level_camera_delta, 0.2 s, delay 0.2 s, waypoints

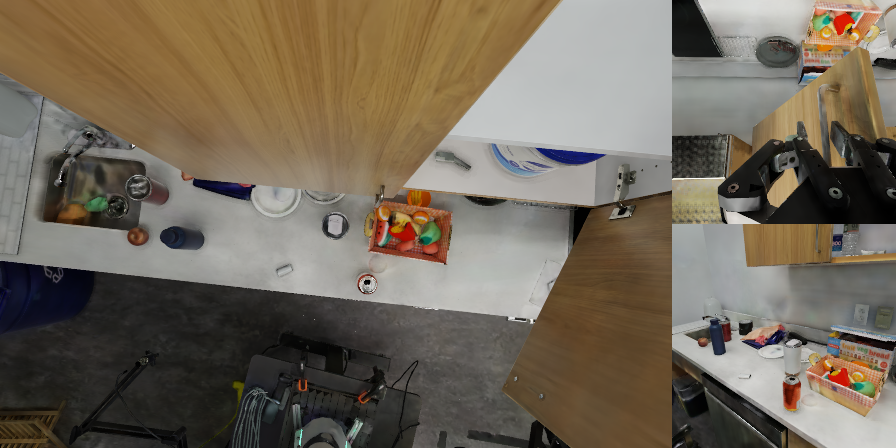R 411 771 -278, 4 60 80, -100 -1 6, 32. Camera 1357, -1 100 9, 100 1 0

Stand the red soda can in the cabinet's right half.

R473508429499501499499
